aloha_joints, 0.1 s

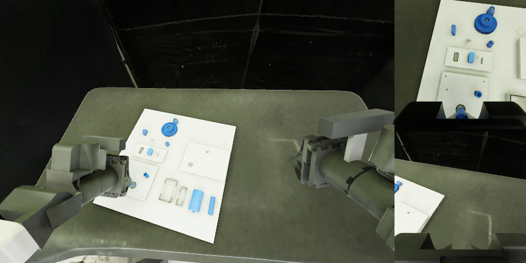R joints -3 68 53 -24 -10 -8, 332 -248 159, 78 12 -62, 16 -99 1, 30. L joints -8 80 49 -26 0 -1, 307 208 62, 53 -7 -84, -13 -99 0, 13. Camera 189 -28 543, 51 5 -86, 1 -100 -5
[-0.138, 1.403, 0.856, -0.455, -0.003, -0.009, 0.18, -0.060, 1.178, 0.917, -0.420, -0.168, -0.143, 0.41]

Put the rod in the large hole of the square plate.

[-0.139, 1.417, 0.849, -0.452, -0.004, -0.009, 0.00, -0.060, 1.178, 0.917, -0.420, -0.168, -0.143, 0.41]
